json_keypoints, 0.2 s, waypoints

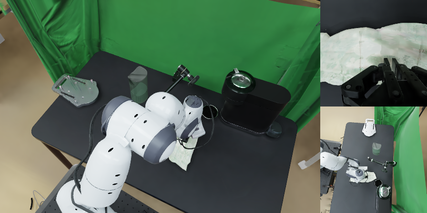R 550 -91 18, 1 0 -100, 99 13 1, 8. Camera -11 -251 1203, 47 27 -84, 50 -87 0
{"arm": {"points": [549.1, -90.5, 137.7, 536.1, -92.7, 17.6, 563.7, -89.1, 17.8]}}

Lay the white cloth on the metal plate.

{"arm": {"points": [547.2, -90.4, 153.5, 537.6, -90.9, 33.5, 557.4, -88.2, 33.6]}}
